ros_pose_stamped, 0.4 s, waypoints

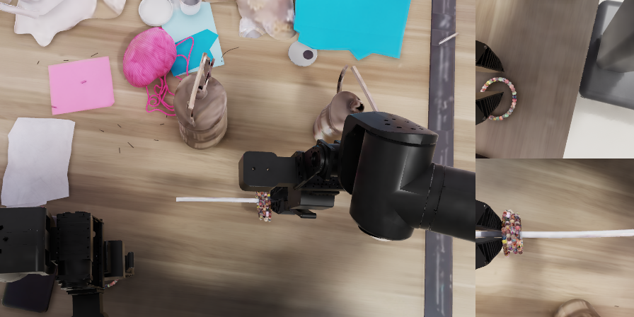R 359 -73 79, -5 30 -95, 99 17 0, 7. L 216 191 24, 0 0 -100, -20 98 0, 24. Camera 147 -30 974, 29 4 -96, 13 -99 0
right_pose: {position: {x: 0.3594, y: -0.0726, z: 0.0788}, orientation: {x: -0.636, y: -0.756, z: -0.100, w: 0.120}}
right_gripper: {position: 0.0072}
left_pose: {position: {x: 0.2159, y: 0.1907, z: 0.0240}, orientation: {x: -0.102, y: 0.995, z: 0.001, w: 0.001}}
left_gripper: {position: 0.0236}

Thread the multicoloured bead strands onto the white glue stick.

right_pose: {position: {x: 0.3593, y: -0.0727, z: 0.0787}, orientation: {x: -0.635, y: -0.756, z: -0.100, w: 0.120}}
right_gripper: {position: 0.0000}
left_pose: {position: {x: 0.2174, y: 0.1923, z: 0.0175}, orientation: {x: -0.102, y: 0.995, z: 0.002, w: 0.001}}
left_gripper: {position: 0.0233}
